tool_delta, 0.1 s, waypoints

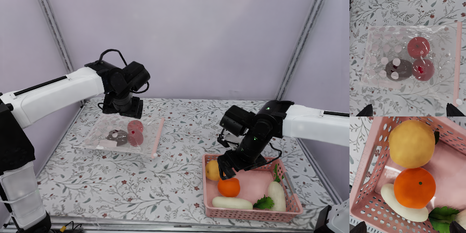R 185 530 352, -15 99 5, 90 12 42, 89. L -189 441 549, -18 83 53, 98 21 -1, 80. Camera 668, -1 64 76, 100 1 0

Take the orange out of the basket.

R516498491501511496499 L500500500501500501501
